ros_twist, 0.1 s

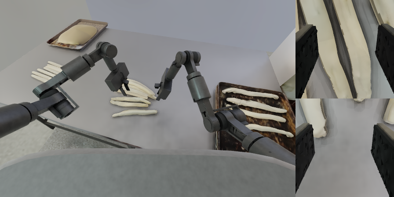R 569 -56 145, 5 26 -96, 98 -17 0, 40. L 602 159 148, -9 -24 -97, -94 33 0, 39. Base. Camera 63 -2 808, 59 2 -81, 1 -100 -1

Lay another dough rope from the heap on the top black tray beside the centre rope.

right_twist: {linear: {x: 0.000, y: 0.000, z: 0.000}, angular: {x: 0.00, y: 0.00, z: 0.00}}
right_gripper: {position: 0.040}
left_twist: {linear: {x: 0.000, y: 0.000, z: 0.000}, angular: {x: 0.00, y: 0.00, z: 0.00}}
left_gripper: {position: 0.039}
cmd_vel: {linear: {x: 0.014, y: 0.045}, angular: {z: 0.09}}
